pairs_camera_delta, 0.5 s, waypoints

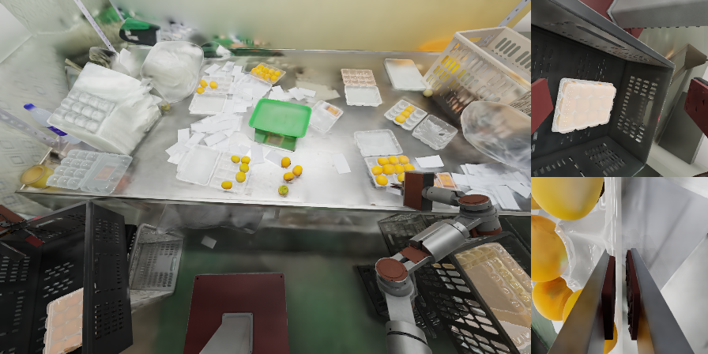R 599 39 798, -4 -12 99, 5 99 12, 6. L -765 232 555, 51 77 39, 49 12 -87, 84. Camera 764, 0 -46 -89

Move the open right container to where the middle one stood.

R: position x=-25 y=-23 z=-91 rotation rx=+15.8 ry=+0.2 rz=+2.5 grip=-6 | L: position x=+0 y=+0 z=+0 grip=-1
